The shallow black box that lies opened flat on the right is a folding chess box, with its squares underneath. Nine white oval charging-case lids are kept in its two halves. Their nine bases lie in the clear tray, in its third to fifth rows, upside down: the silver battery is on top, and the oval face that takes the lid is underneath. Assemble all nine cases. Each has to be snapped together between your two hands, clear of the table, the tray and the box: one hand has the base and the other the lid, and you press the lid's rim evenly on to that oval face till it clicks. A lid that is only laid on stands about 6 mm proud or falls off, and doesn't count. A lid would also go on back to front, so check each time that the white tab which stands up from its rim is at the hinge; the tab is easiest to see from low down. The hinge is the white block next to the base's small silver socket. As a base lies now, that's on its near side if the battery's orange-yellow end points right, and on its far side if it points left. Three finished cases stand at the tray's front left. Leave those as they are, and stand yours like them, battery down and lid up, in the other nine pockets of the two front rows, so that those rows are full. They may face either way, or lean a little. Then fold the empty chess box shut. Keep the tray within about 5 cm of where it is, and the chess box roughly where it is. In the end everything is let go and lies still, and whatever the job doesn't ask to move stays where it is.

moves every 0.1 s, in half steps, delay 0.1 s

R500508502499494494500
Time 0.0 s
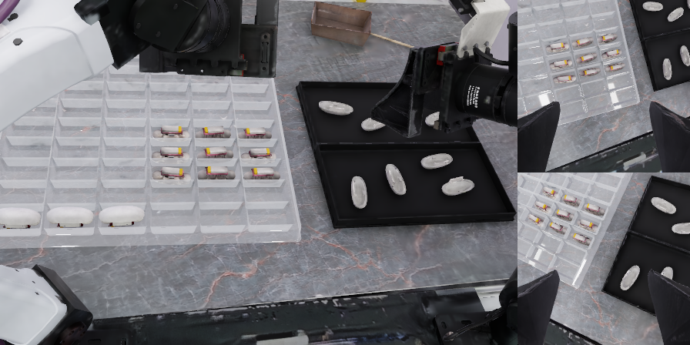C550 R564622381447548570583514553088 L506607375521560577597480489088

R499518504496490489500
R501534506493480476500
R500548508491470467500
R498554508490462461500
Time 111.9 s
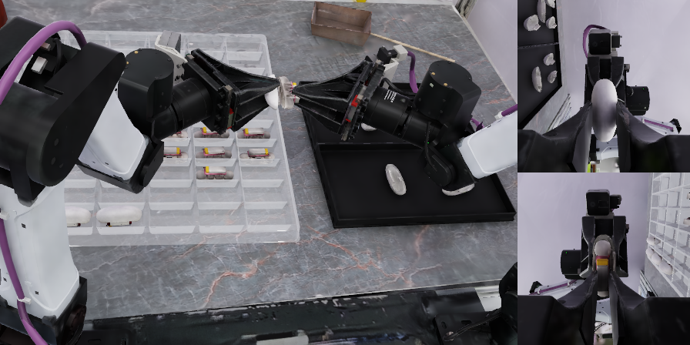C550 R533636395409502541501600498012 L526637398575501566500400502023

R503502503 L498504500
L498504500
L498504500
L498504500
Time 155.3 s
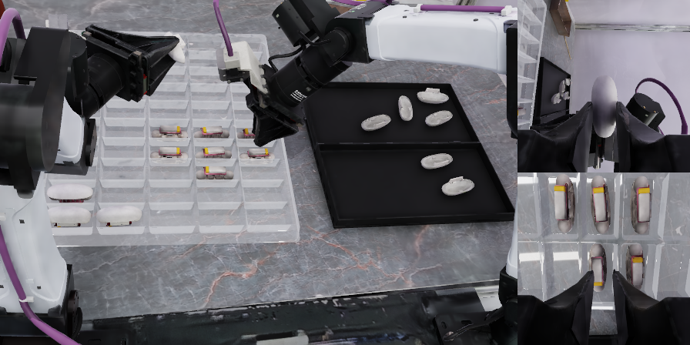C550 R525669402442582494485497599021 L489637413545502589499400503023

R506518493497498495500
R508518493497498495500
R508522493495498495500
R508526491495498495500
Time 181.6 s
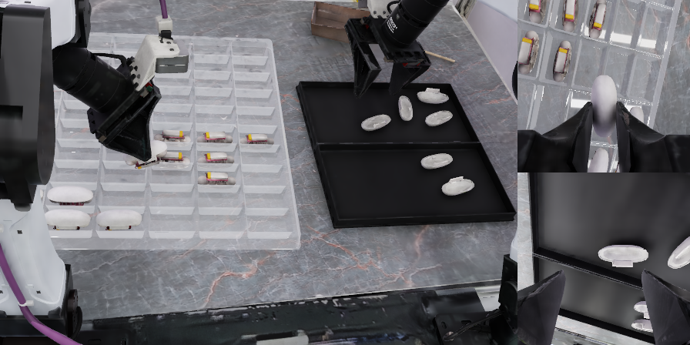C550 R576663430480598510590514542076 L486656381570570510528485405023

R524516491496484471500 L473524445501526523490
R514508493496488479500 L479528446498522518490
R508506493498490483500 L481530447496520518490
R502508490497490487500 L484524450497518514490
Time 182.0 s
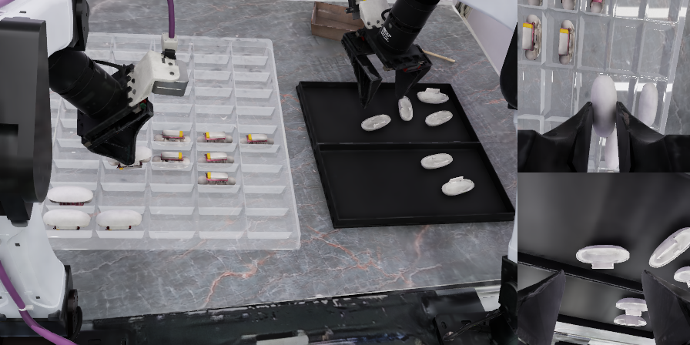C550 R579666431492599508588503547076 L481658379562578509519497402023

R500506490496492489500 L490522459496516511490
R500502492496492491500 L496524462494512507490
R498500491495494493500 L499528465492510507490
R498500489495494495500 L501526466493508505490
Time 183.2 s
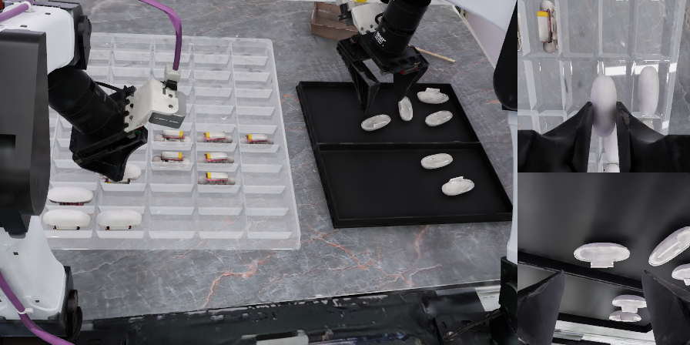C550 R579667430498600507586499551076 L478663375555583507511501401023

L502500490
L503498497
hold
hold
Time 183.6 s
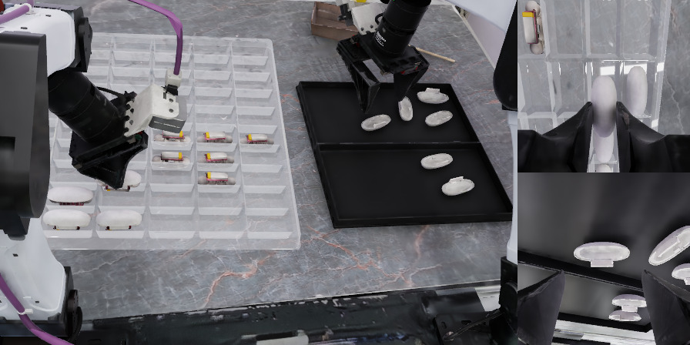C550 R579667430498600507586499551076 L479663373555583504510498401023

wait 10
R502510502498500500500 L504516501
R502522502496500499500 L508534500
R502522500 L507534497
R503532497493500496500 L505538497
R503534497493500496500 L500534502
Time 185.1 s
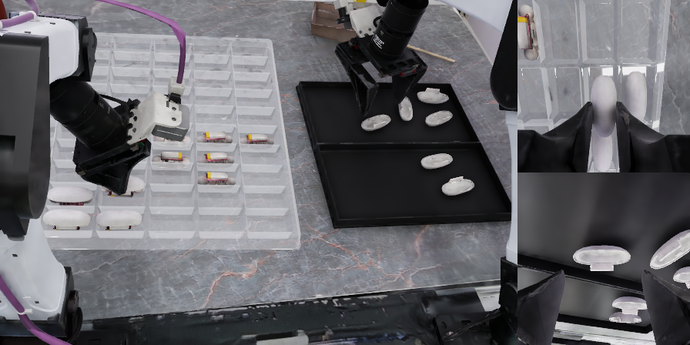C550 R579669430498600505586499551076 L480666372556583504508499400023

R503530497493500496500 L500532502
R505530497493500496500 L500532500
R503522497 L500530502
R503520497496500499500 L500530502494498499490
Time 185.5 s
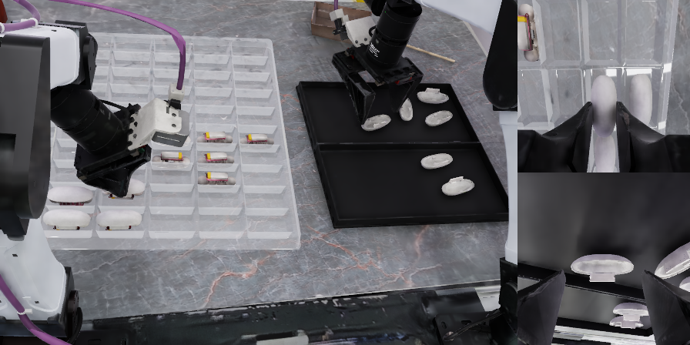C550 R580674429500600501586500551076 L480668373556583506509502400023

R502516498 L498528498494498499490
R505522497495500497500 L499524496494498499490
R505526495493500496500 L499520494494498501490
R506526493493500496500 L499518494494498501490
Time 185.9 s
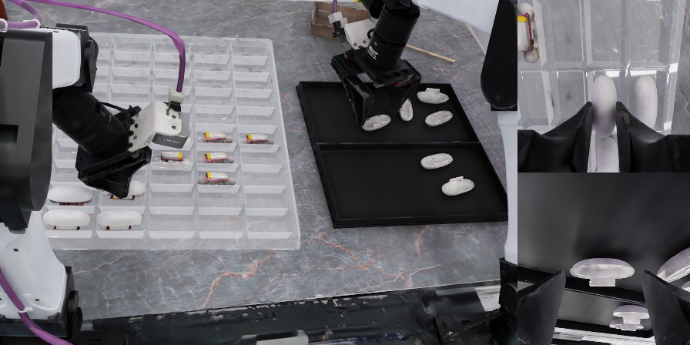C550 R580675429500600500586500551076 L480670374556583506509502400023

R505516495 L497518493494498501490
R505506497 L497518493494498501490
R505502497 L497516493494498501490
R505502497 L499510496
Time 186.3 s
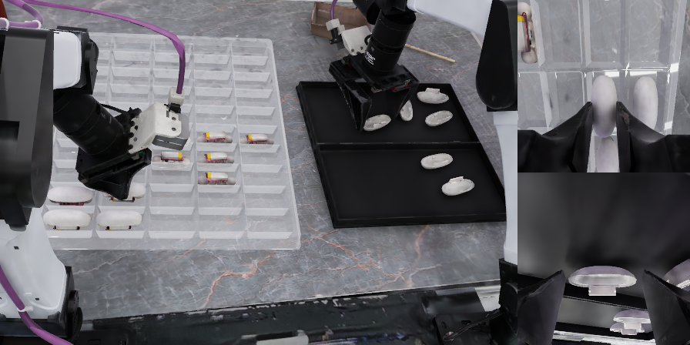C550 R580678428501600498586500551076 L480671374556583505509500400023

R503502497 L498504498
R503502497
R503502497
R503502497
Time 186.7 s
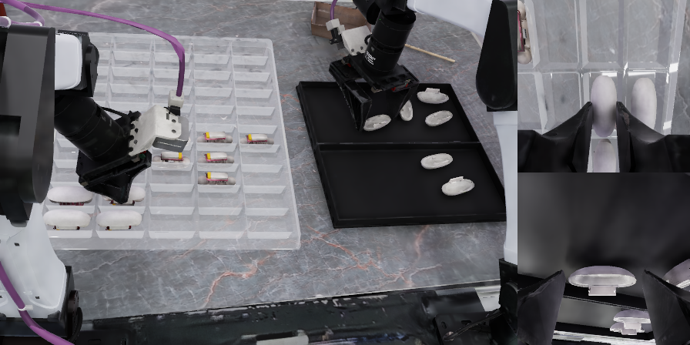C550 R580678428501600498586500551076 L480672373556583504509499400023

R503502497
R503502497
R503502497
R501502496
R501502496
R501502496
hold
L498504500
L498508500
R500502498500500500472 L498508500500500500514
R500502498500500500472 L500506502500500500505
R500502498500500500480 L499504504
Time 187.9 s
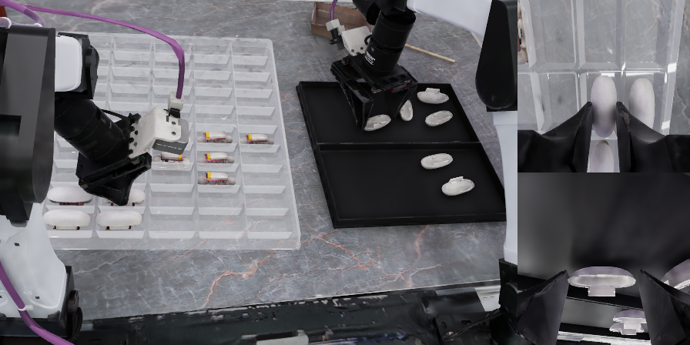C550 R580678428501600498586500551063 L480673373556583504509498400027

R501502496498500500491 L499504504500500500495
R501502496498500500491 L499504504
R501502496498500500491 L499504504
R500502498 L497502503
R500486498 L499492504
R500470498 L499482506
R500462500502498502490 L499462506
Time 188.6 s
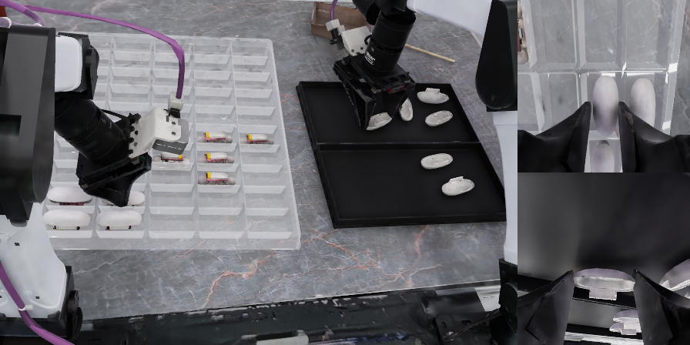C550 R580678428502600497586500551058 L480673373556583504509499400027

R497456505505498505490 L499444506
R492450509510494510490 L501436506
R486440509513492515490 L502436502498498498500
R476428505517488524490 L511440504492488488506
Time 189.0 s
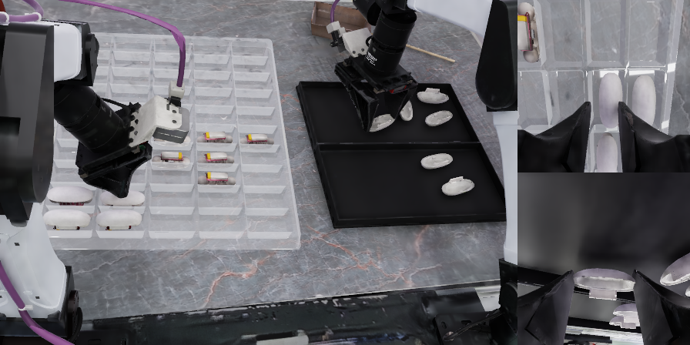C550 R581677427503600495585500552058 L480669374556583503509498400027

R469418500520486529490 L521440509486480479506
R459420491523482538490 L532444515480472469505
R446428492526480542490 L539450519473468463500
R438440493529478547490 L543456520468464458500
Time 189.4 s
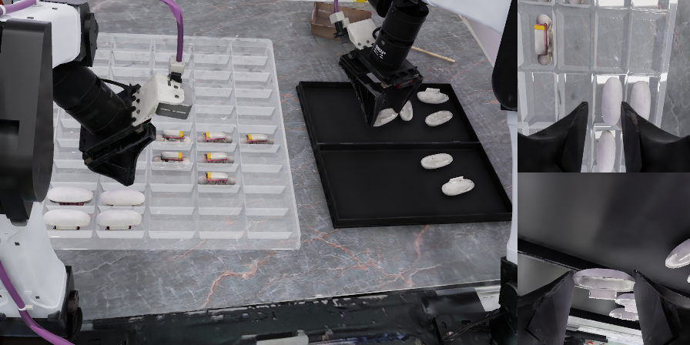C550 R579670424495600498582506557058 L482663376561579504516492402032

R432444493530476550490 L545456520467462456500
R427444496532476552490 L544452522469462454507
R421440497534474552490 L546448524469462454507
R415436498535472555490 L545448530471462455506
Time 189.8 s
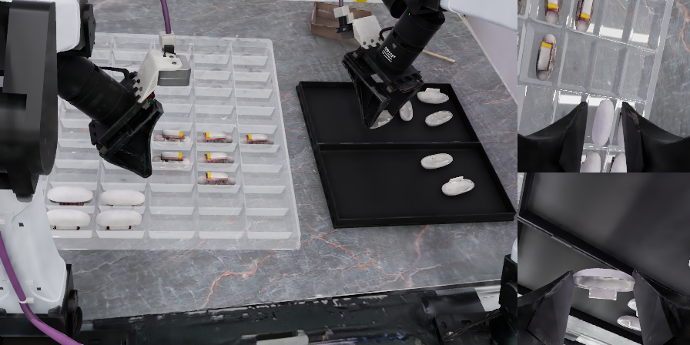C550 R575667419478598503575515564058 L488660378573568503529473408036

R413436495535472555490 L546448534471460455500
R411434493535470557490 L543448540473460453500
R411432493535470557490 L542446542475460454500
R412430491534470559490 L541450539475460454508
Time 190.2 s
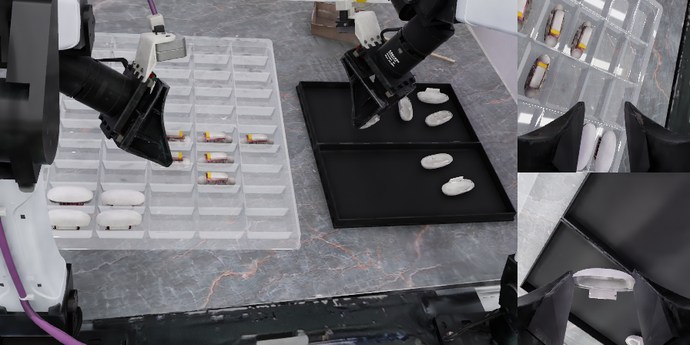C550 R569664415462592508567521571058 L493657380582557506538455419039

R410428491536468559490 L541454536473462453508
R410426489536468559490 L542454534471462453506
R409422486536468559490 L541446538475462454500
R409420486538468561490 L540438541480462453500
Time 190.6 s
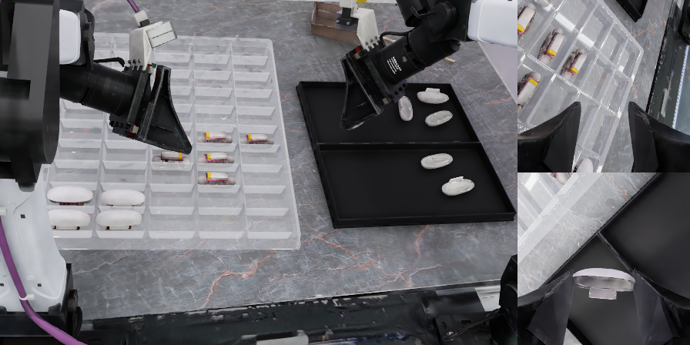C550 R562661411444582511554527580058 L498655384588544515543436437047

R410418482538466561490 L540430543485464454500
R412416481537466563490 L543424546487466454500
R410412480539464564490 L545422547489468455500
R411408479539464564490 L543420546489468457500
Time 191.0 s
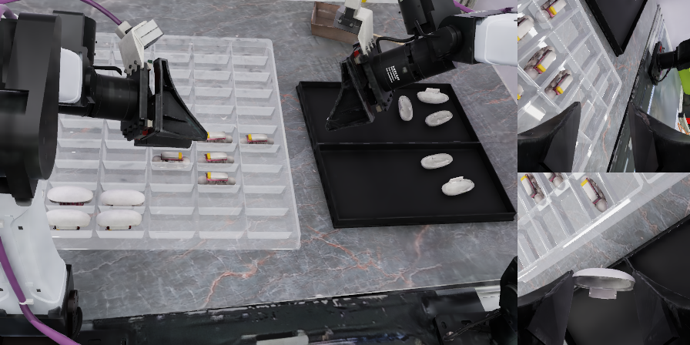C550 R553658407427568511540529587058 L502654387591532528541419459047

R413406475539464564490 L539418547491466457500
R414402473537466563490 L536420551490462459500
R417402470537466563490 L534426550488460461500
R419398468537464565490 L534434550484458460500
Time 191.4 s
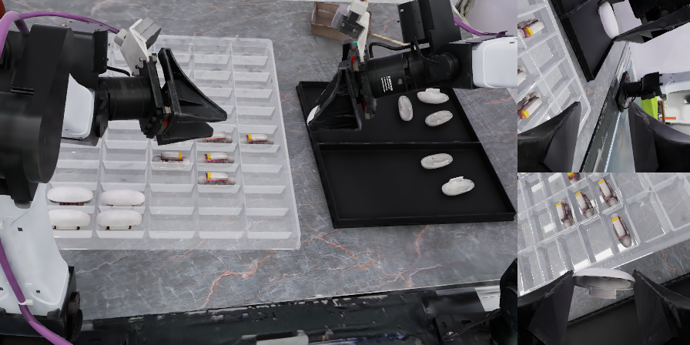C550 R544654404413550508523525594058 L508648391590519538530408476047

R425400467535466563490 L530440550486458462500
R440406475532470552490 L519448543492466470500
R448414474529474545490 L514452538496468472500
R454426476526476540490 L511456533497472477500
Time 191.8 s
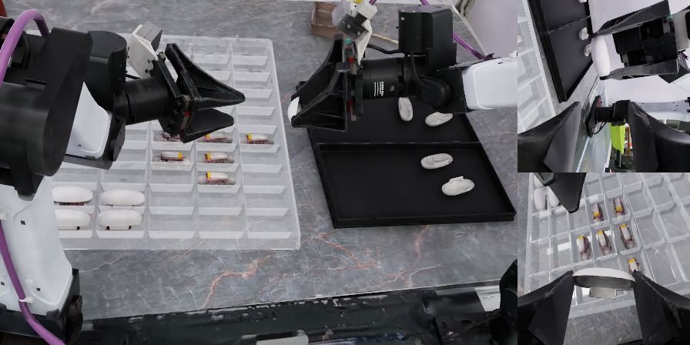C550 R535647400404527502507517598058 L514644395585511551517402494047

R459442471521478535490 L513462525498474479500
R465452472518478530490 L511464523500478482500
R471456475517480526490 L507468522501478484500
R474456476517482526490 L508470518503480486500
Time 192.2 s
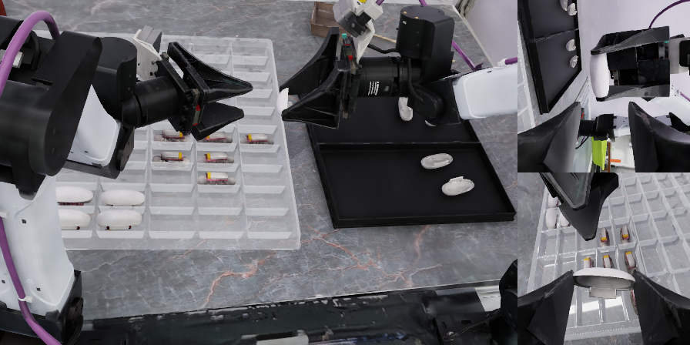C550 R530643398401515497499511599058 L517642397581508558509400501047

R474458476515482524490 L512474513503480486500
R475462474513482523490 L514474509503482486500
R478464477512484519490 L510474510506484489500
R484466478511486517490 L503472513508486491500
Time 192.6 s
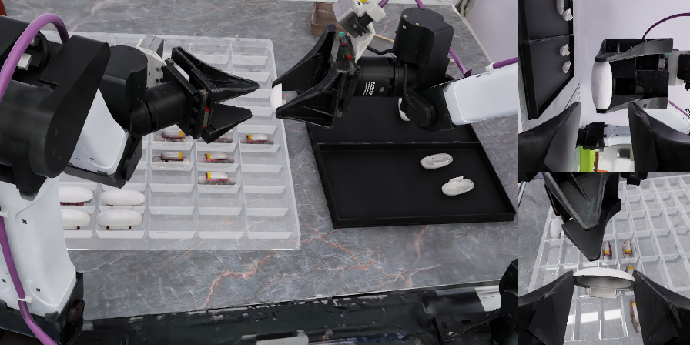C550 R527641397401508493494507600058 L519642397578507562504400507047

R490470479510490512490 L497472514511488494500
R492474482508490510490 L496474511511490496500
R494480482507492508490 L498476510513492497500
R493480484507492508490 L498474508513494497500
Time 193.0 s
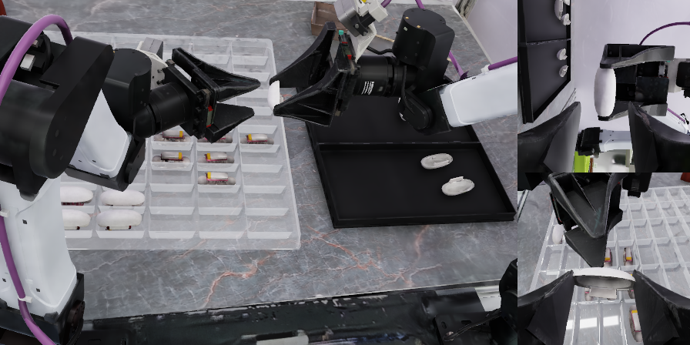C550 R527639397400505492492505600058 L519641398576507565502400508047

R493480484507492508490 L499476506513496497500
R495482487507492508490 L499484504509498498500
R496488491505494505490 L500490502
R499492496
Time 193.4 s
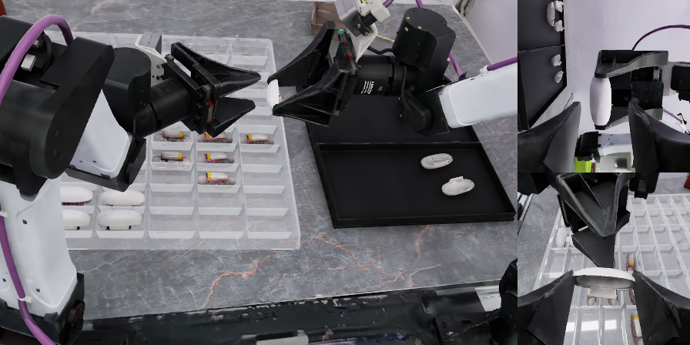C550 R526638395401503490490503599058 L519639399575503566500400503047

hold
hold
hold
hold
